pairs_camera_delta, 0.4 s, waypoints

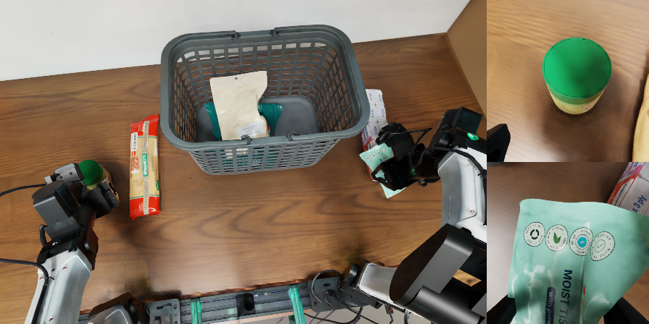R 339 20 746, -16 10 98, 87 -44 19, 52. L -376 71 757, -31 -36 88, 91 -38 16, 97. Camera 830, 0 -40 -92

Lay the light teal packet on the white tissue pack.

R: position x=+36 y=-111 z=+36 rotation rx=-1.5 ry=+9.4 rz=+22.2 grip=-10 | L: position x=+0 y=+0 z=+0 grip=+1
